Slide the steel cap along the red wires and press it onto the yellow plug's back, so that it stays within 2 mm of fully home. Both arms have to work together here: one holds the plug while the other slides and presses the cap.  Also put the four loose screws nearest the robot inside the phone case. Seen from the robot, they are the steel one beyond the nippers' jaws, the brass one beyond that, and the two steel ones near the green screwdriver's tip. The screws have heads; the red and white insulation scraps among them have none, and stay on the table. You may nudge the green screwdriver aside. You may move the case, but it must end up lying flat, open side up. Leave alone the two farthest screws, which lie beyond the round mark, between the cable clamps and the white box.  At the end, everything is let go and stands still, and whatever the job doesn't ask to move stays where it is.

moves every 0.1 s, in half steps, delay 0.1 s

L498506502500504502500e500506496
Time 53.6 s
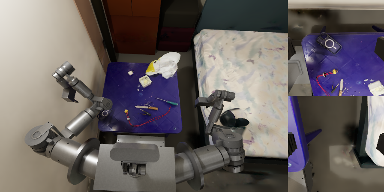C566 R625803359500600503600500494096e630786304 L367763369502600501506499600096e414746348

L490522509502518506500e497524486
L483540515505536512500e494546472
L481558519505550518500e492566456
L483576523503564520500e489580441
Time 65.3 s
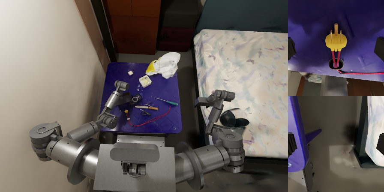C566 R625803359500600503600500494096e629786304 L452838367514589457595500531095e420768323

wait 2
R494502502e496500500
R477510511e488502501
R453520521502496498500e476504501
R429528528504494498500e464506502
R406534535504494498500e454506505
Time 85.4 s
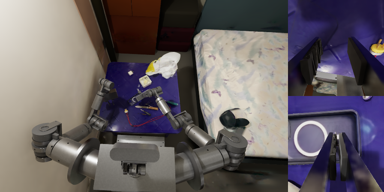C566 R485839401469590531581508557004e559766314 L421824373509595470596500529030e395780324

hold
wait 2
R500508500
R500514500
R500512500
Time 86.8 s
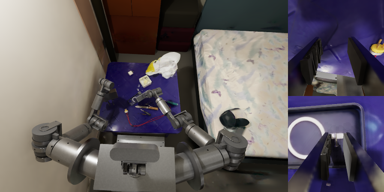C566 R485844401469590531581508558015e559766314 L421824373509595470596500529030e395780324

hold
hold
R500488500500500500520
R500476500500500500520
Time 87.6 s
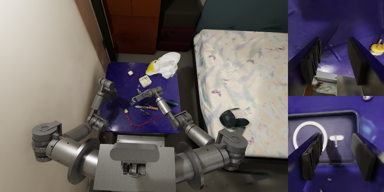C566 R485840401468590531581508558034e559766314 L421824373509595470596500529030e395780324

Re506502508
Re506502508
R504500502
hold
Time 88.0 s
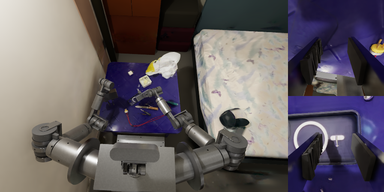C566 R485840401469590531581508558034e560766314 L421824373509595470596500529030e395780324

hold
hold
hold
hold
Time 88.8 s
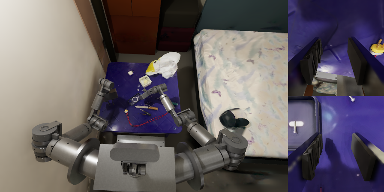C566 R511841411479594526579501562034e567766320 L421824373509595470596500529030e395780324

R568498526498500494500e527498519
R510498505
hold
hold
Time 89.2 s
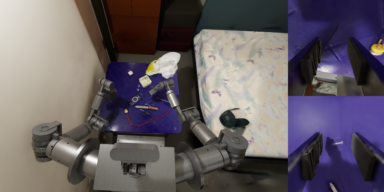C566 R520841414481595525579500562034e573766325 L421824373509595470596500529030e395780324

hold
R500510500500500500495
R500518502500500500495
R502518502498500500494
R502516502500498500494
R500510502
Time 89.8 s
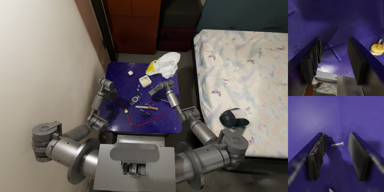C566 R520844415481595525578500562026e573766325 L421824373509595470596500529030e395780324

R500508498
R500506500
R500504500500500500495
R500500500500500500495
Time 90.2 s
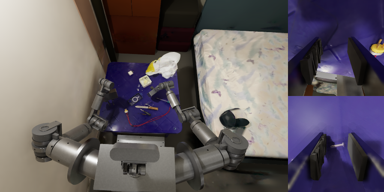C566 R520846415481595525578500562022e573766325 L421824373509595470596500529030e395780324

R500500500500500500493
R500500500500500500493
R500500500500500500493
R500500500500500500494
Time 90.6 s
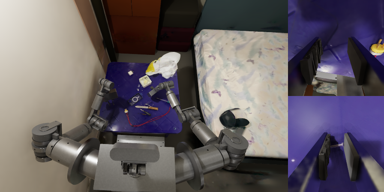C566 R520846414481595525578500562016e573766325 L421824373509595470596500529030e395780324

R500500500500500500494
R500500500500500500495
R500500500500500500507
R500488500
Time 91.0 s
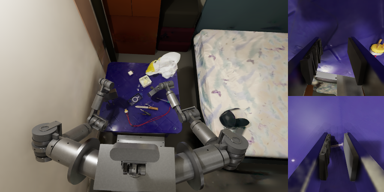C566 R520846414481595525578500562016e573766325 L421824373509595470596500529030e395780324

R500476500
R500474500
R500474500
R500480500
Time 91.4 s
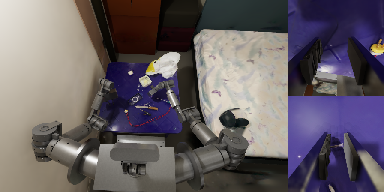C566 R520840414481595524578500562016e573766325 L421824373509595470596500529030e395780324

R498490500
hold
hold
hold
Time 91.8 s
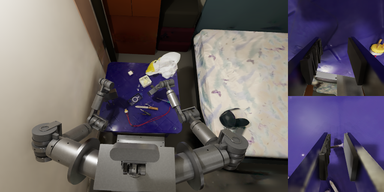C566 R520839414481595525578500562016e570767322 L421824373509595470596500529030e395780324

hold
R449504483504500504500e481504487
R334508435513500515500e443512451
R255504388515498525500e420514424
R302498395509496522500e437508439
R421498452502496508500e475500475
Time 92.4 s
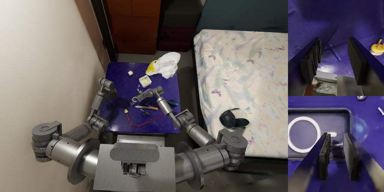C566 R479839397467588533578506562016e562768314 L421824373509595470596500529030e395780324

R489500491
hold
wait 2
R500506500
R500512500
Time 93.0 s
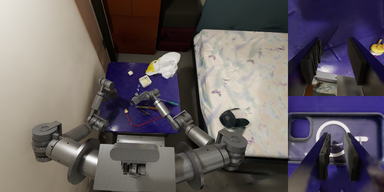C566 R478840396467588533577506563016e559768312 L421824373509595470596500529030e395780324

R500514500
R500512500
R500510500
R500510500
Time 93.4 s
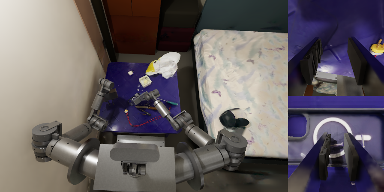C566 R478843396467588533577506563016e559768312 L421824373509595470596500529030e395780324

R500508500
R500504500
R500502500500500500514
R500500500500500500509
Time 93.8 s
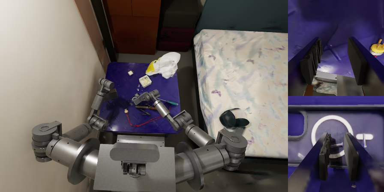C566 R478844396467588533577506563021e559768312 L421824373509595470596500529030e395780324

hold
hold
hold
R500488500500500500509
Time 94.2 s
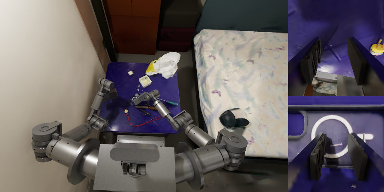C566 R478844396467588533577506563025e559768312 L421824373509595470596500529030e395780324

R500476500500500500509
R500478500
R500490500
Re508502508
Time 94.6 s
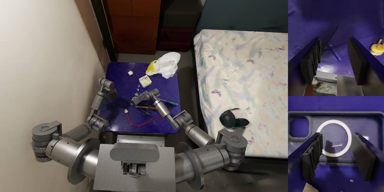C566 R478840396467588533577506563034e560768312 L421824373509595470596500529030e395780324

Re508502508
hold
hold
hold
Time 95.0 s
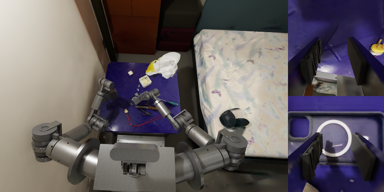C566 R478840396467588533577506563034e560768313 L421824373509595470596500529030e395780324

hold
hold
R512500503496506498500e500500502
R549504509486524497500e504498506
R591504513476544495500e509498510
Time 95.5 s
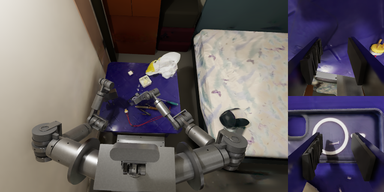C566 R483840396471591531583508556034e561768314 L421824373509595470596500529030e395780324

R627506511466560494500e513496513
R646506504461570492500e513492517
R648502492461572490500e515492517
R633500481465568490500e515492517
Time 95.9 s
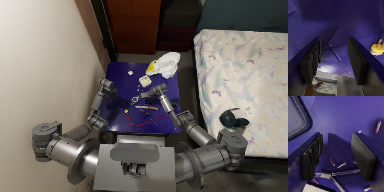C566 R515842396490599513599510503034e563767317 L421824373509595470596500529030e395780324

R605498478471554490500e513494513
R563498484482532493500e507494510
R520498497496512498500e502500502
hold
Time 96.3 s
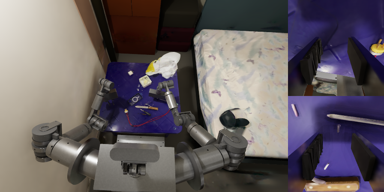C566 R530841393497600501597503476034e565766319 L421824373509595470596500529030e395780324

hold
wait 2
R500510500500500500495
R502518502500500500495
R502514502500500500493
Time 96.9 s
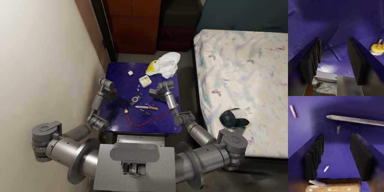C566 R530843393497600501597503476031e565766319 L421824373509595470596500529030e395780324

R500512502500500500493
R500514502500500500493
R502510500500500500493
R502506500500500500493
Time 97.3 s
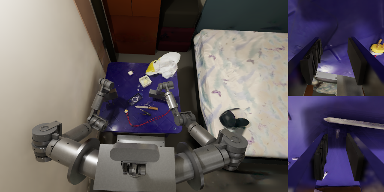C566 R530846393497600501597503476019e566766319 L421824373509595470596500529030e395780324

R500506500500500500495
R500502500500500500494
R500500500500500500494
R500500500500500500495
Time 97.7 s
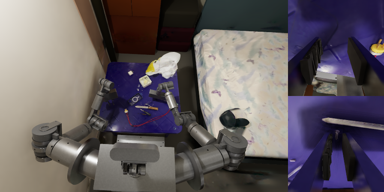C566 R530846393497600501597503476010e566766319 L421824373509595470596500529030e395780324

R500500500500500500495
R500500500500500500495
hold
hold
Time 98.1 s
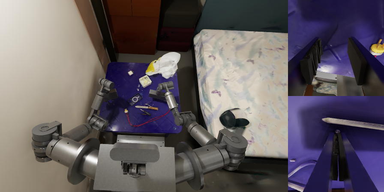C566 R530846393497600501597503476001e566766319 L421824373509595470596500529030e395780324

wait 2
R500488500500500500507
R500476500
R498474500
R498474500
R500478500
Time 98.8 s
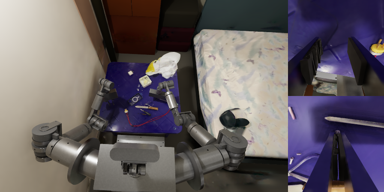C566 R530841393497600501597503475002e565766319 L421824373509595470596500529030e395780324

R500490500
hold
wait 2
R484502505502494502500e498500500
R445504515512480507500e494500496
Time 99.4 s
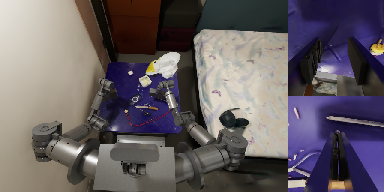C566 R529840394496600502597504478002e564766318 L421824373509595470596500529030e395780324

R401502524525466511500e487504487
R367502521533456514500e481504483
R348500513535450516500e479504481
R350498498535452514500e479502483
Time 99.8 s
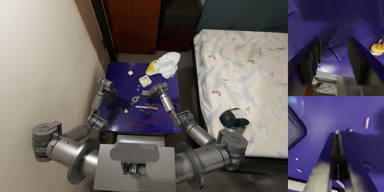C566 R500840399481596522598517513001e562766316 L421824373509595470596500529030e395780324

R367494491531460512500e483502485
R399496488523470509500e487500489
R441496491514482505500e492500492
R480500495506492502500e498502496
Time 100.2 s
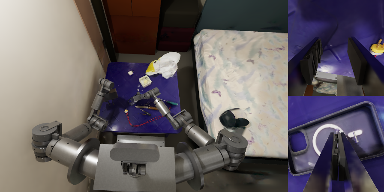C566 R478839397467588533590519539001e559767313 L421824373509595470596500529030e395780324

R496502498
hold
hold
hold
